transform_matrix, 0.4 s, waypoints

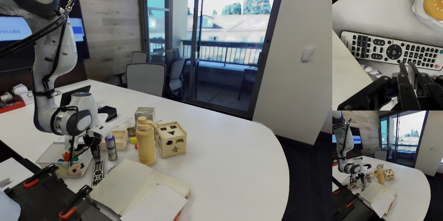R 387 69 83, 2 4 -100, 53 85 4, 10. Camera 4 -539 653, 77 46 -43, 51 -86 -1
matrix: -0.846 0.533 0.018 0.387 0.533 0.845 0.036 0.069 0.004 0.041 -0.999 0.083; gripper: 0.010

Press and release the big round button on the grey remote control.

matrix: -0.845 0.535 -0.007 0.372 0.534 0.845 0.031 0.062 0.023 0.023 -0.999 0.187; gripper: 0.069
